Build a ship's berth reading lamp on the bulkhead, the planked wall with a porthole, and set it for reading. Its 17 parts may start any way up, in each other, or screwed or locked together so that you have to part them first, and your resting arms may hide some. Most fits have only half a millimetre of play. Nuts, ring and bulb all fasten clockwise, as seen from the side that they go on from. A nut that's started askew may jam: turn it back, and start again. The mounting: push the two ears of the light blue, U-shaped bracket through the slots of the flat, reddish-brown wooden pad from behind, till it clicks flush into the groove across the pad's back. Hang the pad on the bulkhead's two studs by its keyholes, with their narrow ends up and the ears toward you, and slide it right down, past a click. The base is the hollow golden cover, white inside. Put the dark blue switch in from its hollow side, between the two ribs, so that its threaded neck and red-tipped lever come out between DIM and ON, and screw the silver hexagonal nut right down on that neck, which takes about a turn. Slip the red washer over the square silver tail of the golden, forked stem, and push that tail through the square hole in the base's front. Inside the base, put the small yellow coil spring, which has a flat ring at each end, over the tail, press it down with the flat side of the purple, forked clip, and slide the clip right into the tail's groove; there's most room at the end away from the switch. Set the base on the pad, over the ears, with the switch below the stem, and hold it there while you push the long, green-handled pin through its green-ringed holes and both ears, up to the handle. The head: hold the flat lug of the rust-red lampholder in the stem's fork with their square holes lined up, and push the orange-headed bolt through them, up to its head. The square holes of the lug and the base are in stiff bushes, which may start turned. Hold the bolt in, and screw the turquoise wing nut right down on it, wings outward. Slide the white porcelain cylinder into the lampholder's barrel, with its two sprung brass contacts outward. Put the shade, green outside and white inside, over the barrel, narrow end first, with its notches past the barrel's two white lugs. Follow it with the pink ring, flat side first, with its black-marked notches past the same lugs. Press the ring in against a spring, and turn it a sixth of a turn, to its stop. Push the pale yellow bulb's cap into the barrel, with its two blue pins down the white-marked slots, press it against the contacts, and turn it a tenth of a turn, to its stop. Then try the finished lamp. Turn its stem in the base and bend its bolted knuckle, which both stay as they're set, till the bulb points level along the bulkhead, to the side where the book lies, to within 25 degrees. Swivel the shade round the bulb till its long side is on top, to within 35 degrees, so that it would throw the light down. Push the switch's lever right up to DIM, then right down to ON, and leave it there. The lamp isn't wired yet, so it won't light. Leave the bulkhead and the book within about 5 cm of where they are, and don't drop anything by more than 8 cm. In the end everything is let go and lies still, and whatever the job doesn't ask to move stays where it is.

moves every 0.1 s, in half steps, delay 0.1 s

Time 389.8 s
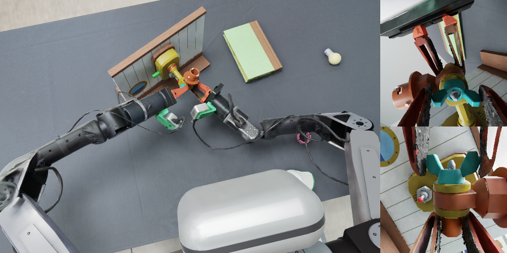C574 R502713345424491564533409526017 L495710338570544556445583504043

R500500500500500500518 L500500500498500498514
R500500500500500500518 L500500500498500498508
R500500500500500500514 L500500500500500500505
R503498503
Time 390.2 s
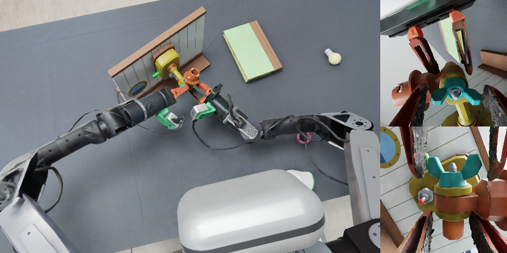C574 R501713345424491564533410527033 L495710338570544557445583504051

R503500503
R503500503
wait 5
R535504473498502502500 L477484483
R569508448494504501500 L454466467
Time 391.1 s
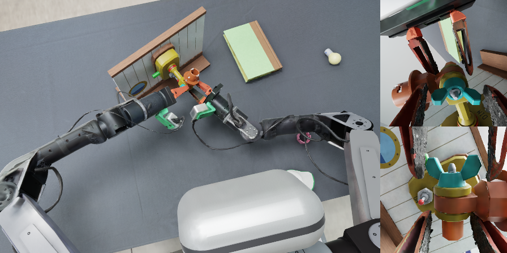C574 R502712344424491564534410527034 L495709338570543556445583504051

R598518455477518503506 L452444475
R612522476460532505506 L464430488
R608516486457534509500 L482420496
R602514486459534511500 L494418499
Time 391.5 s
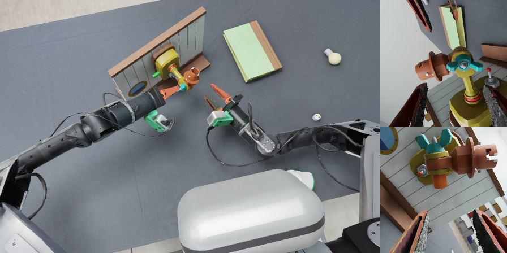C574 R518713338434500575543418537039 L488699334570544556445583504051

R601518490459534509500 L496448501
R597516489459534509500 L494480501
R598516492459534509500 L494500499
R596516491461534510500 L497504497
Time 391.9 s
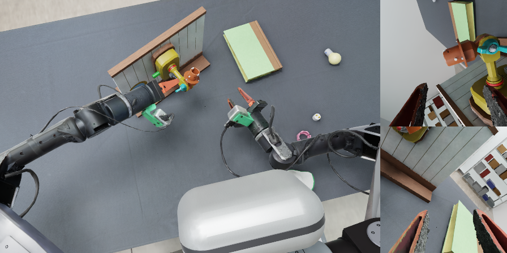C574 R540718335456524586562438549039 L489689334570543557445583506051

R600516494461534508500 L497504497
R600518492461534508500 L497504497
R602516494463534508500 L496502499
R601520496461534508500
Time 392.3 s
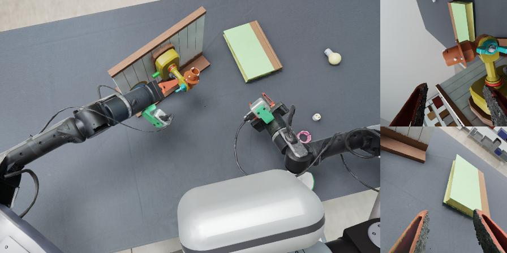C574 R556722333472544585576456548039 L488689334570543557445583505051

R601522496461536508500
R603520499463536508500
R605522499463536508500
R609526500464536506500
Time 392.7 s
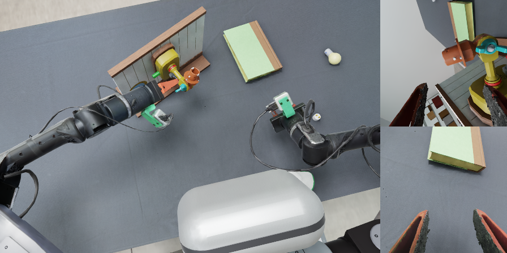C574 R576729330487570570590478538039 L488689334570543557445583505051

R612528503462538506500
R611532501461538508500
R609532500463538508500
R609536498462538506500
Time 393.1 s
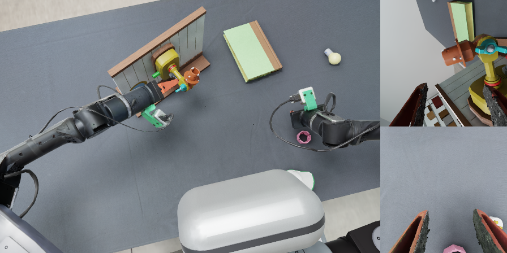C574 R592736328496586551597491522039 L488689334570543557445583505051

R608542496462538506500
R604550495463538508500
R568532497479524503500
R533510501494508499500
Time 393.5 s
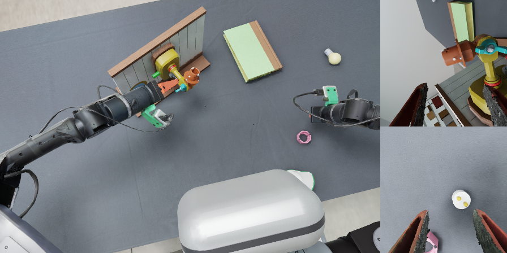C574 R611745327501596528600500499039 L488689334570543557445583505051

R505502495
R501504496
R500504498
R500504498
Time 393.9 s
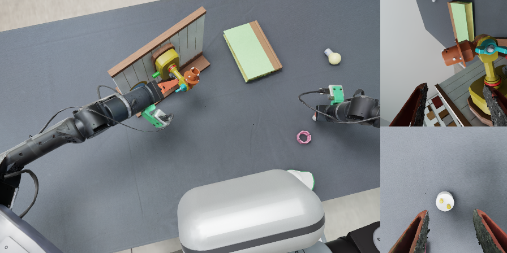C574 R613745327502596527600499497039 L488689334570543557445583505051

R499502496
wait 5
R496508501500492502500
R489516504498484502500
R493524505498486502500
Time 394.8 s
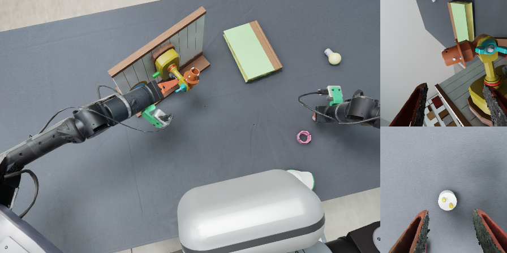C574 R613746327500597526600500501039 L488689334570543557445583505051

R492524506500490502500
R495520505500492500500
R497516505
R497516505
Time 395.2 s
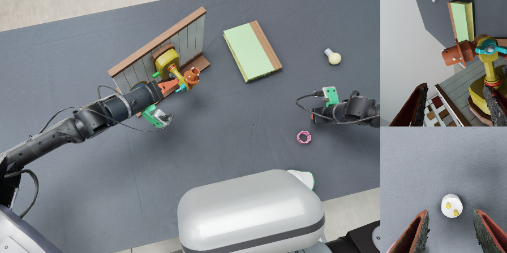C574 R612751327497597524600501508039 L488689334570543557445583505051

R499516506
R499516506
R497512505
R497506503
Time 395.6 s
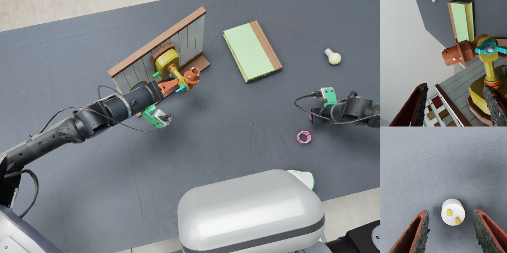C574 R612753328497597524600501508039 L488689334570543557445583505051

R497502503
R499502504
R499500504
R499500504
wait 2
R500500502500502500467
R500500502500502500467
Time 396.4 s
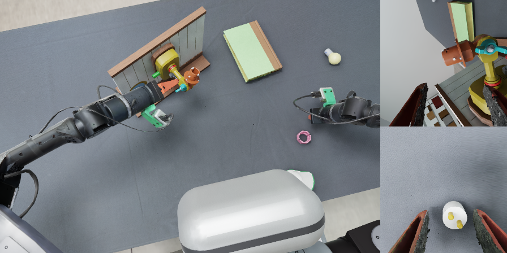C574 R611754328497597525600501508032 L488689334570543557445583505051

R500500500500500500481
R500500500500500500486
R500500500500502500486
R500500500500500500486
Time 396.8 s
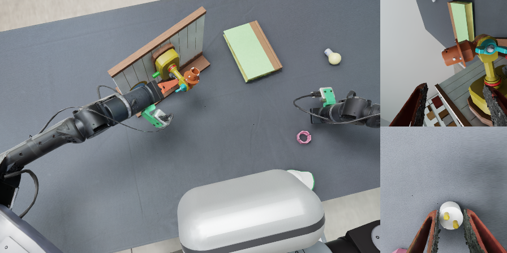C574 R611754328497597525600501508021 L488689334570543557445583505051

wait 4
R496454501
R489408502
R456390513501496506490
R441396524502494509490
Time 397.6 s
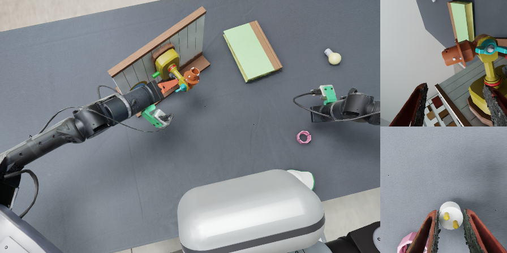C574 R608742327497597522600501508021 L488689334570543557445583505051

R422406525502494511490
R412410525500492510490
R408414524500492510490
R408416526500492510490
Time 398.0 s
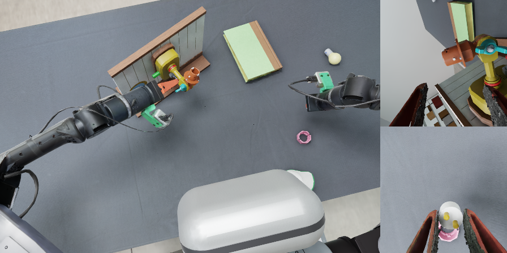C574 R594726331491598520599507511021 L488689334570543557445583505051

R404418525500490510490
R402420525500490510490
R402422525500490510490
R401426522498490510490
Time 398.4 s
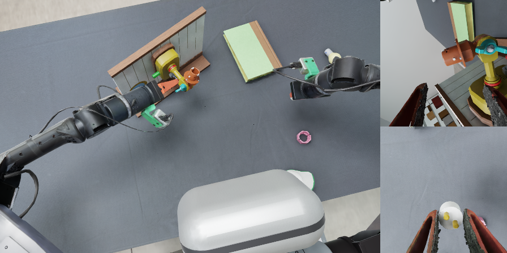C574 R579714334484597517598513516021 L488689334570543557445583505051

R397428522498490510490
R393432521499490512490
R391436520499490512490
R393438519498488510490
